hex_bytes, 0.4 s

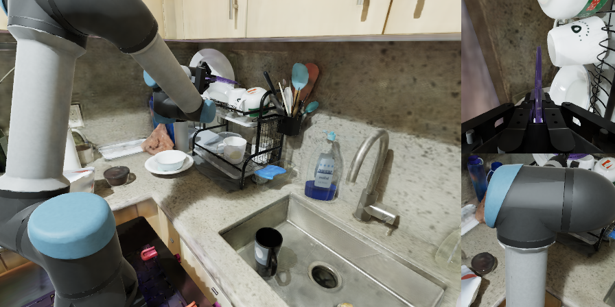R -73 114 984, 59 11 80, -16 99 -2, 4. Camera 700, 1 42 91, 100 -3 0

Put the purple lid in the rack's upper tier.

8467DD9D6800800800FFE
